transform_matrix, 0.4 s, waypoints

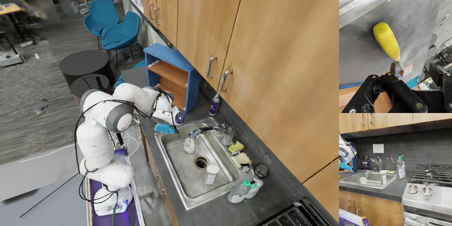R 384 -362 215, 74 18 -65, 19 87 46, 60. Camera -446 -138 1160, 64 -25 -73, -36 -93 0
matrix: -0.649 0.189 0.737 0.384 0.462 0.868 0.184 -0.362 -0.605 0.460 -0.650 0.215; gripper: 0.060

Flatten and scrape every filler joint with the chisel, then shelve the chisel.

matrix: -0.637 0.088 0.766 0.363 0.254 0.962 0.101 -0.366 -0.728 0.259 -0.635 0.211
